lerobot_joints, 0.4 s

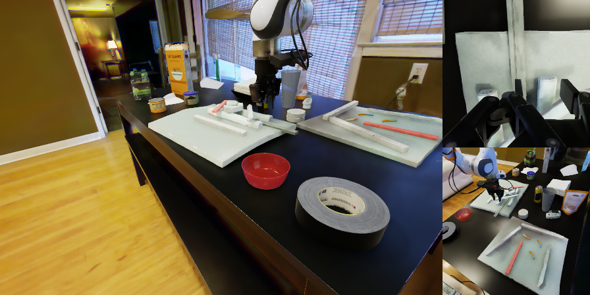R joints -10 40 5 -96 -7 135 -2, 668 -68 108, -3 -2 -100, -2 100 -2, 46. Camera 180 503 337, 71 -53 -46, -62 -78 -6
{"j1.pos": -10.5, "j2.pos": 40.5, "j3.pos": 5.3, "j4.pos": -96.2, "j5.pos": -7.0, "j6.pos": 135.5, "j7.pos": -2.1, "grip.pos": 52}

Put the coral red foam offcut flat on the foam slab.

{"j1.pos": -17.4, "j2.pos": 31.1, "j3.pos": 6.1, "j4.pos": -111.9, "j5.pos": -5.2, "j6.pos": 143.2, "j7.pos": -9.8, "grip.pos": 52}
